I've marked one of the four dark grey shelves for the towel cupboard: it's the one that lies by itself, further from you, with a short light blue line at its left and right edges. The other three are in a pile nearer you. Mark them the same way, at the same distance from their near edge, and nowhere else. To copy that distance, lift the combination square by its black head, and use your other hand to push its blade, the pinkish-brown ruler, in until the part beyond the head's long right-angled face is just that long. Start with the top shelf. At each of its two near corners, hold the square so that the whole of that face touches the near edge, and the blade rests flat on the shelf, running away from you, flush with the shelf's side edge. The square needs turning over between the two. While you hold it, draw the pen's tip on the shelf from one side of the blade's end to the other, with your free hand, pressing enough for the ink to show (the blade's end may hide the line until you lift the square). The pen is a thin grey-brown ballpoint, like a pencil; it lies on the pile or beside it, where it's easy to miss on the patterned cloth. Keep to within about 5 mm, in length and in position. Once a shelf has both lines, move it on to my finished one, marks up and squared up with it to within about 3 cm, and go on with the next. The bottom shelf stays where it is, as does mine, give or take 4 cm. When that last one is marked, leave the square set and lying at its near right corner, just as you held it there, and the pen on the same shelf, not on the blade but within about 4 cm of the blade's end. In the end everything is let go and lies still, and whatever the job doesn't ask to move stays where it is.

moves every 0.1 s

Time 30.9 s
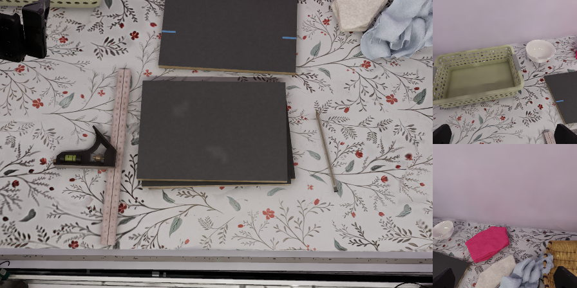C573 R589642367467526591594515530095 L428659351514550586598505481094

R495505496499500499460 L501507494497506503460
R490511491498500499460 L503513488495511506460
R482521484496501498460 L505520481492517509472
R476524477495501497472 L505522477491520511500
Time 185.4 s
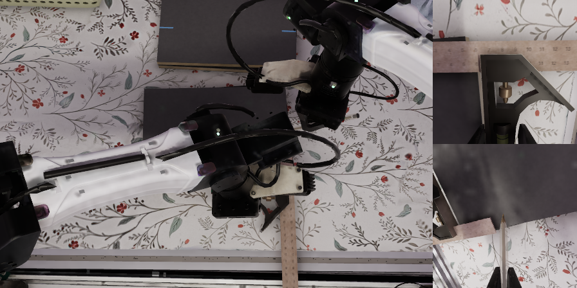C573 R531698319483596476528528592007 L508710294518598499500499400027

L502496499
L502496500
L502496500
L501496500
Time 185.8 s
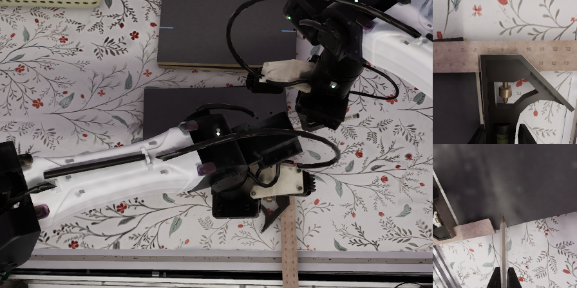C573 R531698319483596476528528592007 L508710294519598498499498400027

L501496501
L501496501
L501497501
L501497500
L500497500
L500497500
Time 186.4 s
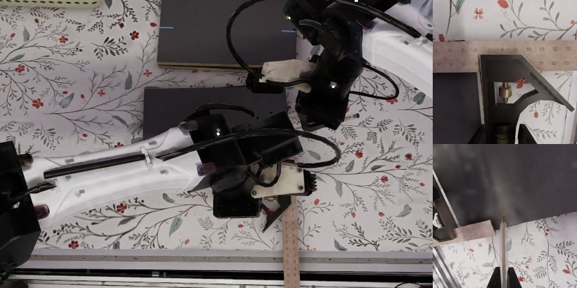C573 R531698319483596476528528592007 L509710294520598499499499400027

L499497500
L499498500
L499498500
hold
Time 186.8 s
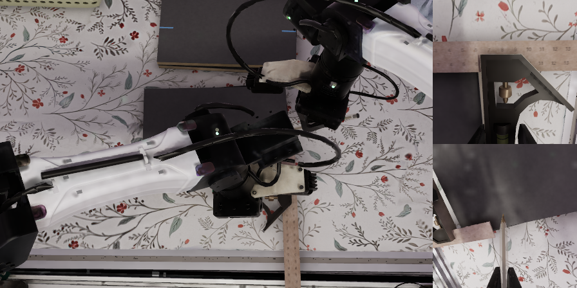C573 R531698319483596476528528592007 L509709294520598499499499400027

hold
L499502499
L499502499
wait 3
R500502498 L498502502
R500503497 L497503505500499501490
R500504496 L497504506
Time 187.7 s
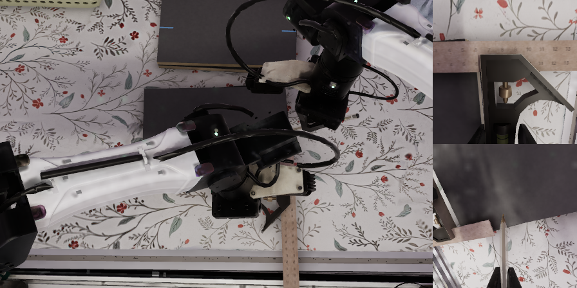C573 R531699319483596476528528592007 L508709294520598499499499400027

R500505495 L498503505
R500505494 L498504505500499501490
R500504494 L497505506
R500503495 L497506507500498502490
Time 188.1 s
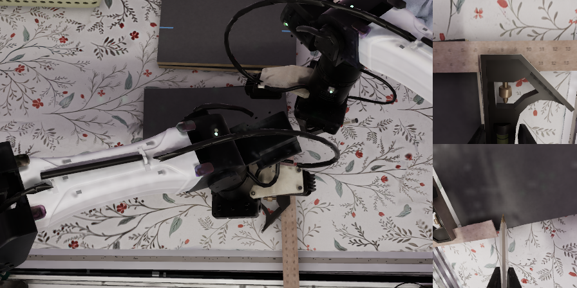C573 R531700317485596475529529591007 L508709294520598499499499400027

R500503495 L496507508
R500502495 L496508508499498502490
R499501495 L496509509499498502490
R499498497 L496509507
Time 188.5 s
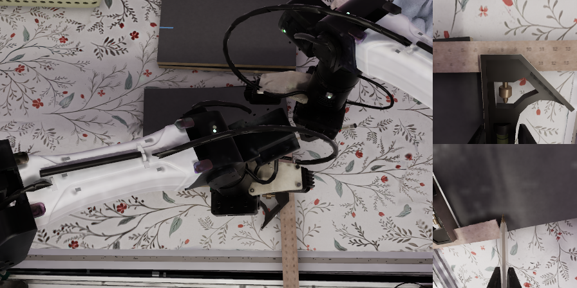C573 R531702316485595474529529591007 L508709295520598499501499400027

R499496499 L497509506
R500496499 L498509504
R500496499 L498509504
R501496499 L498509504
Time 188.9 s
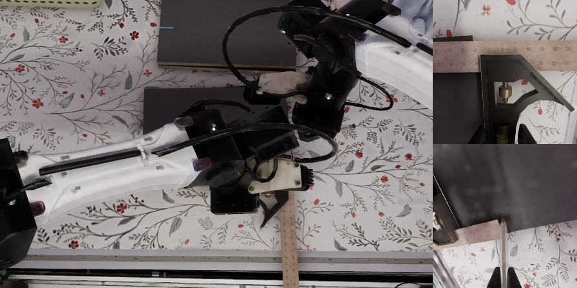C573 R531702316484596475529528591007 L508709295520598499501499400027

R500496499 L498509504
R500497499 L498509503
L498508502
L498508502
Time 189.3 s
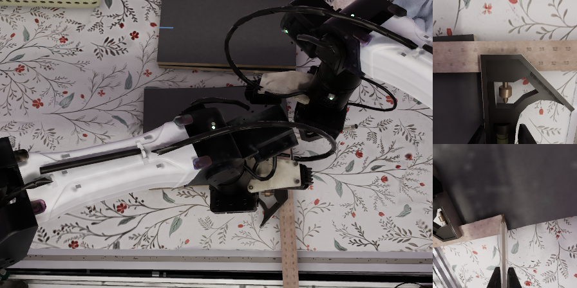C573 R531701315484596476529528592007 L507710295520598498501498400027

L499507502
L499504502
L500502502
L500502502
L500502502
L500502501
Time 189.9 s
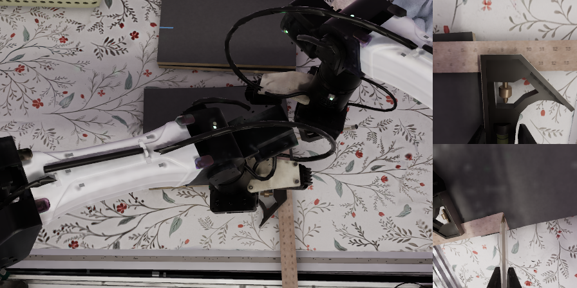C573 R531701315484596476529528592007 L507711296519598498501497400027

L500502501
L500502501
L500502501
hold
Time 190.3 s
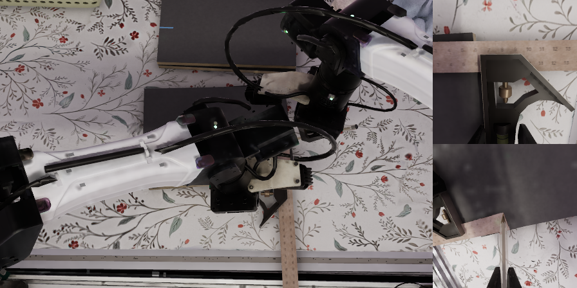C573 R531701315484596476529528592007 L507711296519598498501497400027

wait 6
R500503500
R500505501
R500506501
R500507502
R500506501
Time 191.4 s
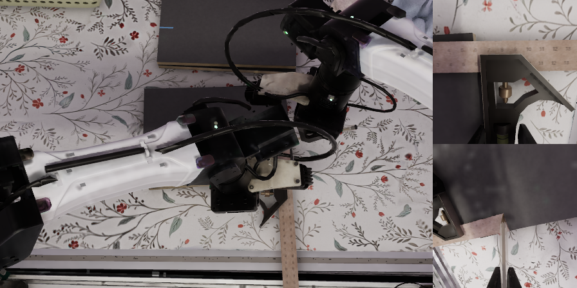C573 R531702315484596476529528592007 L507711296519598498501497400027

R501505501
R501505501
R501504501
R501504501
R501504501
R501504501
R501504501
R501504500
R501504500
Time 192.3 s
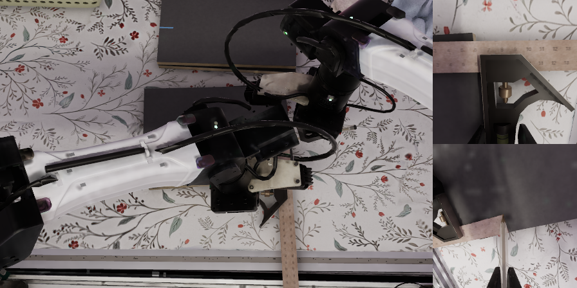C573 R531702316483596476528528592007 L507711296519598498501497400027

R501503500
R501502500
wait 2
R503501500
R506501500
R508502500
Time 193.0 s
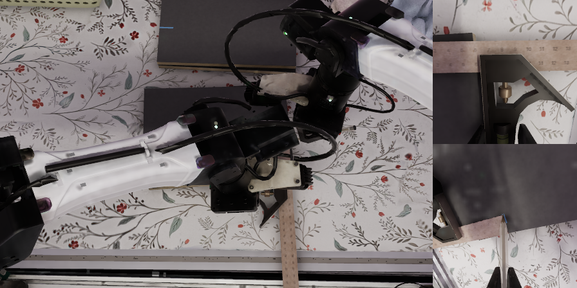C573 R531703316483595476529529591007 L507711296519598498501497400027

R510502499
R512502499
R513501499502500497494
R515500500502500496494
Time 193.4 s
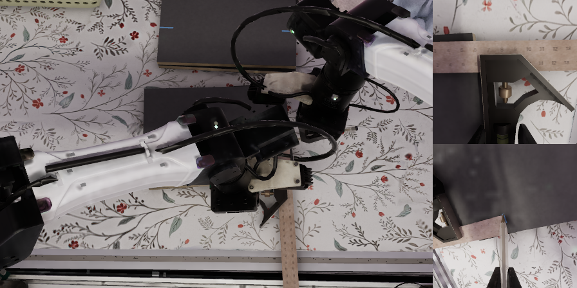C573 R531703316479594474528531591007 L507711296519598498501497400027

R516500499502499496494
R518500499502499495494
R519500499502499495494
R519500499502500494494
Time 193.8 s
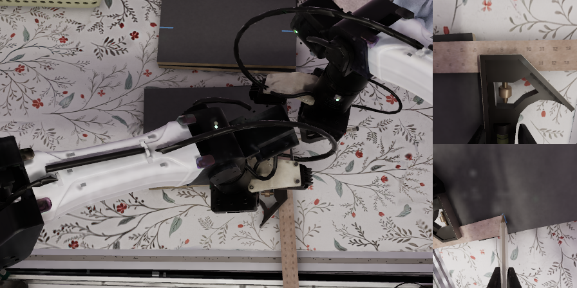C573 R532703316477594474527531591007 L507711296519598498501497400027

R518500499502500493494
R518499499502500493494
R518499499502500492494
R518499499502500492494
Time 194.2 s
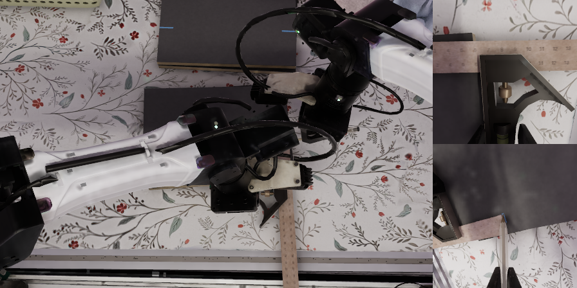C573 R532703316477594475527531591007 L507711296519598498501497400027

R517499499502500492494
R515499499501500493494
R512500500501500494494
R509501500500500496494
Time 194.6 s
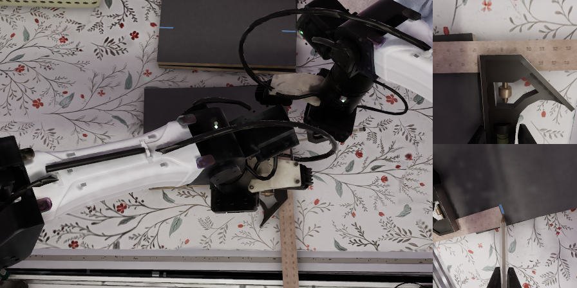C573 R535703316481595476528529591007 L507711296519598498501497400027

R508501500500500496494
R503501500
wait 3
R502500500
R503499500
R504494501
R505489502
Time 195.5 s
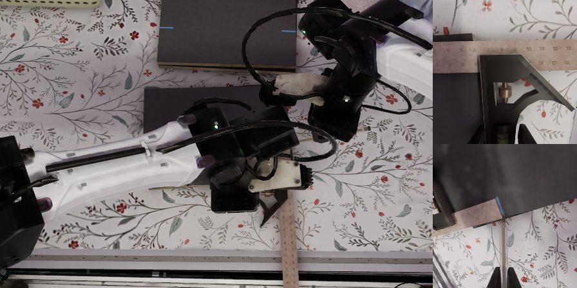C573 R536703316483596476529528592007 L507711296519598498501497400027

R506482503
R506476504
R498477505501500504494 L499491497
R484479508503500509494 L500482493
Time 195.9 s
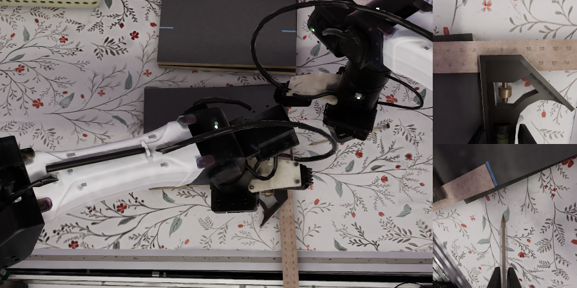C573 R544701315494596474532527591007 L507711296519598498501497400027

R478483508503499512494 L500468490
R476484508503500513494 L499455488
R474484510504500514494 L497444490499499497490
R474485510504500514494 L496438494498497493490
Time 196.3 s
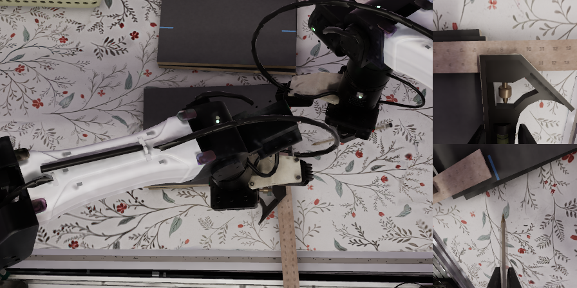C573 R544700315495596474532526591007 L506707296516599498503498400027

R475487508503500514494 L490439499496494486490
R479490505502500512494 L486436503494492479490
R484484503501501510494 L484436509492489472490
R488477502500502507494 L486440513491488469490
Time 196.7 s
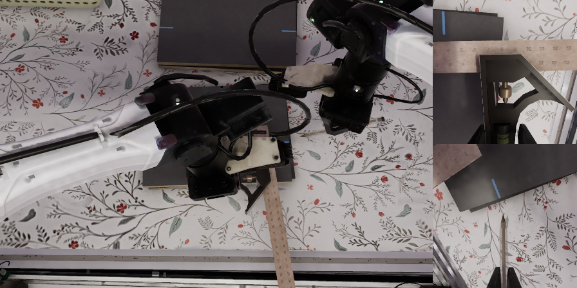C573 R540697318487596477530526592007 L498699299525597497514493401027

R485478502504506506494 L494446512491489467490
R483484498505510504494 L499450509491490466490
R481495496507516504494 L501450507491491465490
R477503496508519504494 L502446508492492464490
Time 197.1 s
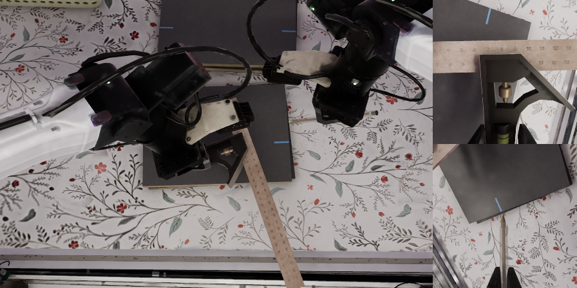C573 R535690319479597486535521591007 L491696306543590495529481406027

R476511498509522503494 L502442510493492462490
R476513504511524503494 L503440511494492461490
R476513508512525504494 L502439510495492461490
R476511510513526504494 L502439510495493461490
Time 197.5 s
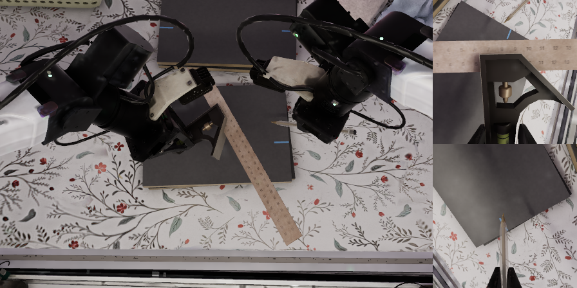C573 R528693317474597499550514585007 L485691312563578498539467414027

R476509511514527505494 L502438510496494461490
R475509512515527505494 L501437511497494461490
R476509512515527505494 L500435512498494461490
R477508513515527505494 L499433511499494461490
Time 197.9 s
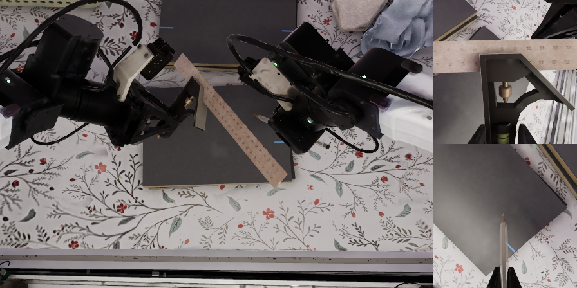C573 R520694317472595516566507575007 L480687318579561506544450425027

R478508514515528505494 L498432511500495462490
R479508514515528505494 L497431511501495462490
R480508514516528505494 L495430511502495462490
R481511514516528505494 L493430511504495463490
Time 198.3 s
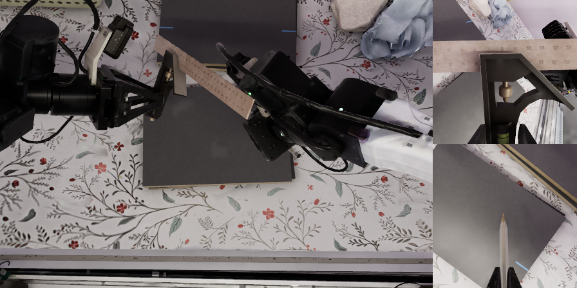C573 R512694318471590534579503561007 L475683325589542516542433439027

R482515513515528504494 L492429511505495464490
R483519513515528503494 L491427511507495464490
R484522513514529502494 L490427511508494465490
R484519513515529503494 L488430511508494466490
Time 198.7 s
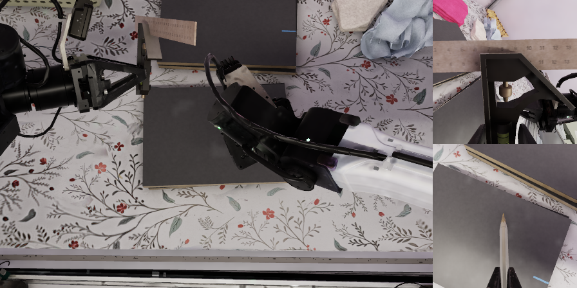C573 R506697319477584549590499544007 L470675331594519529532420449027

R482512515517529504494 L486435511507493467490
R480506516518529506494 L484440511506493469490
R479506517519529506494 L489447505508495476490
R481510515519529505494 L494451500511498483490
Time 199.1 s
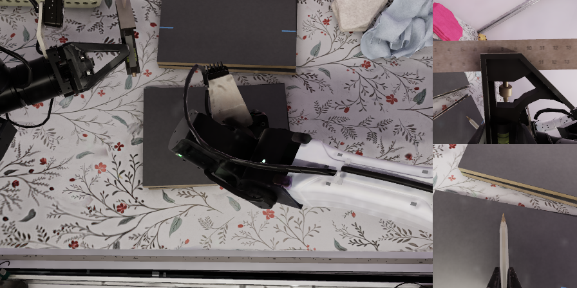C573 R498699320485577562597500523007 L466669336593502538519411458027

R489518513516524503494 L498455495514500488490
R498522510512519501494 L500461493514501492490
R505522508510514500494 L500467493513501494490
R505515509508511500494 L500470493513501495490
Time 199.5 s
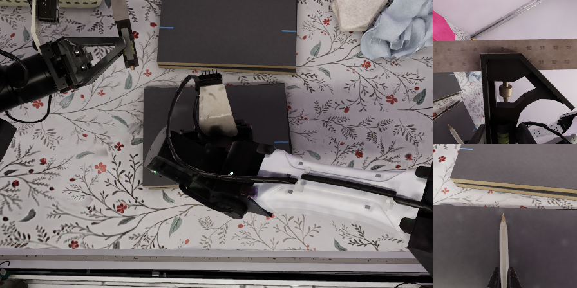C573 R495704322493572569600500510007 L466665336592496538514411456027

R503513507508508500494 L500472493512501496490
R502514506507506500494 L500475494511501497490
R502516505506505499494 L500480494509500498490
R503518504505504498494 L501485495507501498490
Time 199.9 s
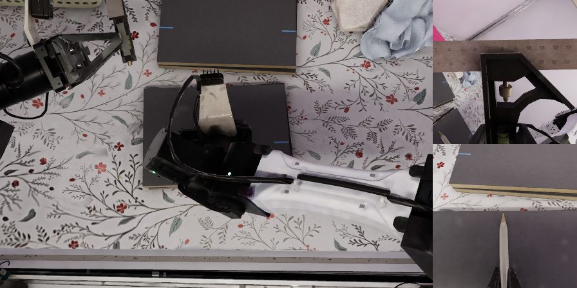C573 R495704323493570571600503507007 L465660335592490538512415449027

R504521503505504497494 L501493497504500499490
R505522503505504497494
R506521502505504497494 L501505501
R507519502504504497494 L501506501
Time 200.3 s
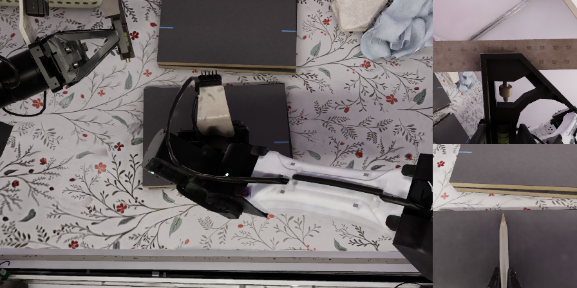C573 R494706323492570571600504507007 L465658335592487537511417446027

R508518501504504496494 L501505501
R509518501504504496494 L500505501
R509518501504504496494 L501505501
R509518501504504496494 L500505501
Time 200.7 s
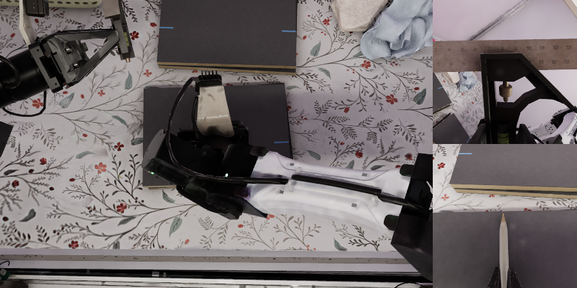C573 R494707323493569572600504506007 L465658335592488537511417446027

R509517500503503495494 L500505501
R506511500503502497494 L500505501
R503501500 L500504501
R501497501 L500502501
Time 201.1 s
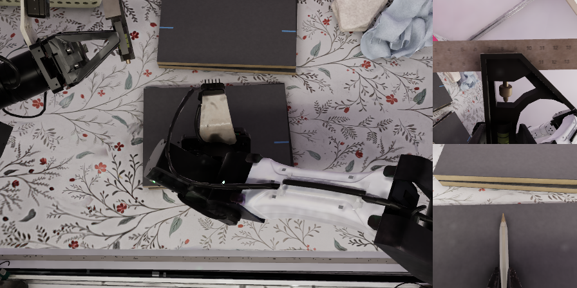C573 R496711323497567574600500504007 L465658335592489538511416447027

R500497501
R500497501
R500497500
R500497500
R500497500
R500498500
R500498500
R500498500
R499497500
R499497500
R499497500
R499497500
R499497500
R499497500
R499497500
R499497500
R499498500499500500515
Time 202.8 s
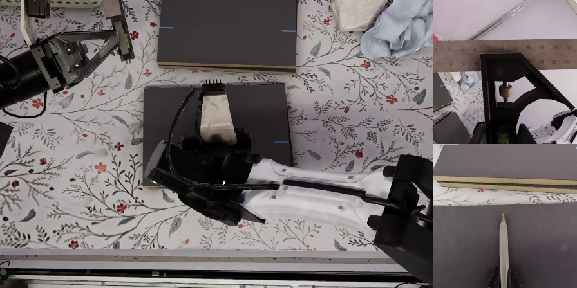C573 R496711323497567574600500504007 L465659335592489538512416447027

R499498500499500500515
R499498500499500500513
R499497501
R498497501
